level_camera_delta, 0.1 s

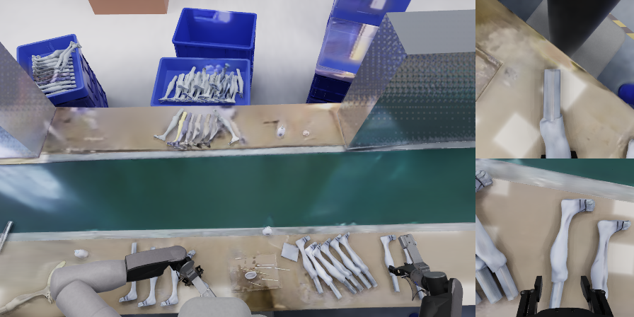R 647 1204 187, 9 93 35, 98 -15 13, 51. L -164 1286 150, 9 99 -11, -75 0 -66, 32. Camera 1309, 1 87 49, 100 -1 0

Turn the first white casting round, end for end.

R500500500500500500499 L500490500500500500468
